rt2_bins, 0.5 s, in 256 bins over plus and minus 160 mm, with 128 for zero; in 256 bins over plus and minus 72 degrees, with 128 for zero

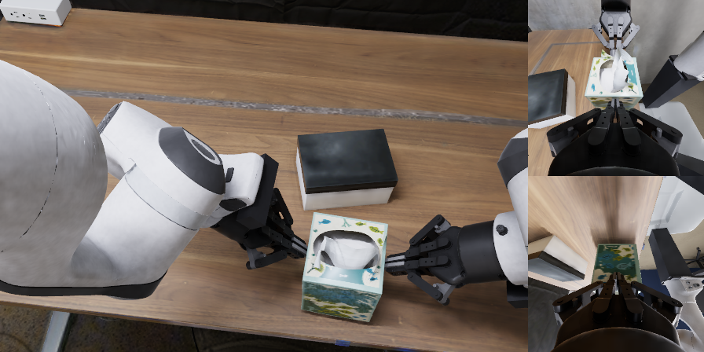R 379 -181 132, 9 70 -70, -99 12 -1, 1. L 391 -34 133, -6 -70 -71, -100 10 -1, 1. Camera 88 -16 796, 54 5 -84, 10 -100 0

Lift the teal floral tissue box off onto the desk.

0 128 127 121 128 128 128 254 128 128 121 128 128 128 254
